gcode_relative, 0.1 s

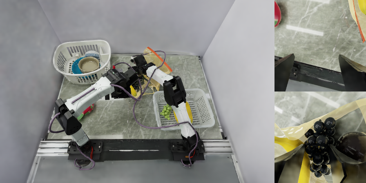R 476 24 45, 37 46 -80, 43 -86 -30, 47. L 238 112 215, 42 21 -88, 19 -97 -14, 87. Camera -174 12 962, 51 -2 -86, -1 -100 1

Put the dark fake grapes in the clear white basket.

T1 G91 G1 X0.0 Y0.0 Z0.0 A0.0 B0.0 C0.0 S46.7
T2 G91 G1 X-0.3 Y0.1 Z0.2 A0.3 B0.0 C0.0 S87.0
